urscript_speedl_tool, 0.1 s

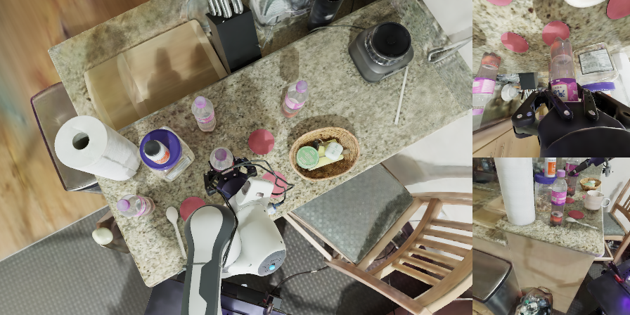R -42 909 144, -33 62 72, -92 -4 -39, 59. Camera 1079, 0 99 16, 100 0 0

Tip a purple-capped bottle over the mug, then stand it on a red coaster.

speedl(in_tool([0.021, 0.000, 0.020, 0.03, -0.01, -0.03]), a=5)
rq_move(199)
